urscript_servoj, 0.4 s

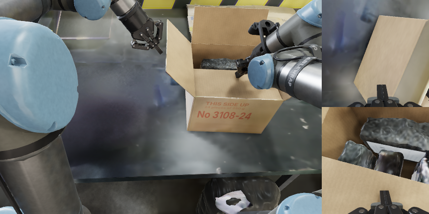R joints -77 -79 -126 -42 101 5, 478 -301 215, 35 27 -90, 21 -96 -20, 0. L joints -97 -104 -90 -77 55 -24, 544 -23 271, -5 -57 -82, 31 -79 53, 0. Camera -117 18 761, 64 -5 -77, -5 -100 3
servoj([-1.3367, -1.3870, -2.2029, -0.7250, 1.7697, 0.0954]) # right
rq_move(255) # right
servoj([-1.6934, -1.8098, -1.5683, -1.3426, 0.9667, -0.4117]) # left
rq_move(255) # left

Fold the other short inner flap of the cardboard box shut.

servoj([-1.3366, -1.3597, -2.1603, -0.7947, 1.7696, 0.0956]) # right
